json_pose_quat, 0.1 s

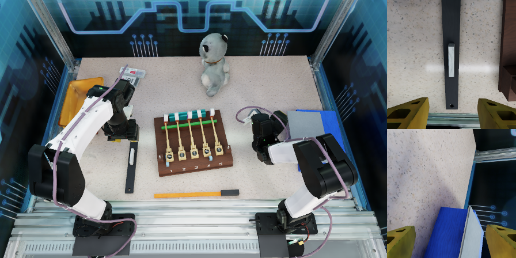R 363 -313 79, 75 -50 -42, 25 -37 89, 61. L 257 236 141, 1 0 -100, 1 -100 0, 41. Camera -173 7 956, 50 0 -87, -1 -100 0
{"right": {"position": [0.363, -0.313, 0.079], "rotation": [0.451, 0.774, 0.334, 0.293], "gripper": 0.061}, "left": {"position": [0.257, 0.236, 0.141], "rotation": [0.002, -1.000, -0.004, -0.004], "gripper": 0.041}}

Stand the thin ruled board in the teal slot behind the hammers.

{"right": {"position": [0.367, -0.328, 0.068], "rotation": [0.522, 0.725, 0.360, 0.269], "gripper": 0.060}, "left": {"position": [0.250, 0.238, 0.156], "rotation": [0.005, -1.000, -0.004, 0.004], "gripper": 0.042}}
